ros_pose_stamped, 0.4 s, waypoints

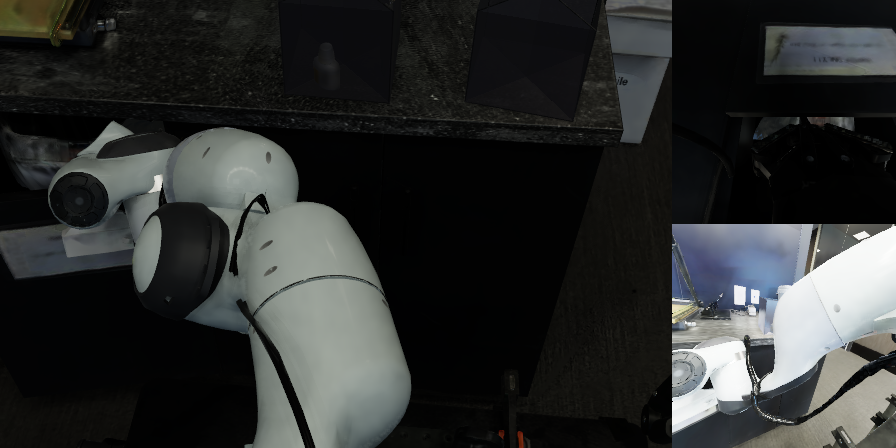R 709 505 209, 71 26 -65, -34 94 0, 0. Camera -194 -9 1245, 63 11 -77, 15 -99 -1
pose: {position: {x: 0.7085, y: 0.5048, z: 0.2089}, orientation: {x: -0.157, y: 0.896, z: 0.072, w: 0.410}}
gripper: {position: 0.0003}

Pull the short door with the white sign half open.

pose: {position: {x: 0.7125, y: 0.5007, z: 0.2089}, orientation: {x: -0.159, y: 0.895, z: 0.071, w: 0.410}}
gripper: {position: 0.0000}
